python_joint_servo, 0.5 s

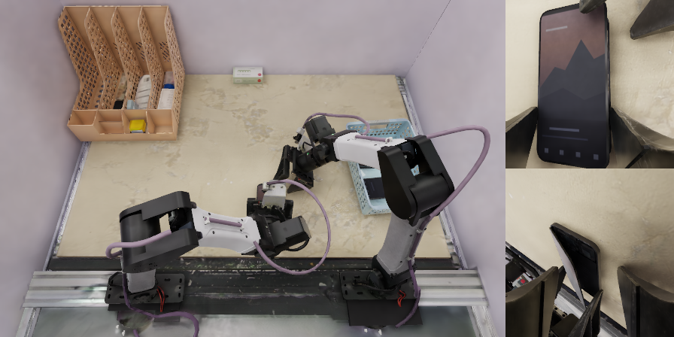R joints 21 110 63 -25 -34 34, 289 -69 30, 2 62 -79, -11 -78 -61, 60. L joints -75 108 56 -14 -51 -61, 199 -21 19, 80 -5 -60, -6 -100 0, 70. Camera -111 33 859, 48 -1 -88, -2 -100 1
right.servo_j([0.372, 1.920, 1.100, -0.441, -0.595, 0.593])
right.gripper.move(0.060)
left.servo_j([-1.315, 1.889, 0.973, -0.246, -0.883, -1.059])
left.gripper.move(0.070)

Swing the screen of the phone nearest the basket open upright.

right.servo_j([0.383, 1.883, 1.091, -0.413, -0.641, 0.586])
left.servo_j([-1.312, 1.906, 0.950, -0.285, -0.798, -1.036])
left.gripper.move(0.028)
